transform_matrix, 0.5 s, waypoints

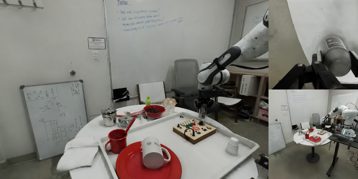R 642 -336 44, -1 1 -100, 47 88 1, 40. Camera 127 485 445, 85 -46 -26, -48 -87 -3
matrix: -0.883 0.469 -0.007 0.642 0.469 0.883 0.010 -0.336 0.011 0.006 -1.000 0.044; gripper: 0.040

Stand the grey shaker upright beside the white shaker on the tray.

matrix: -0.884 0.468 -0.006 0.636 0.468 0.884 0.008 -0.334 0.009 0.005 -1.000 0.071; gripper: 0.000
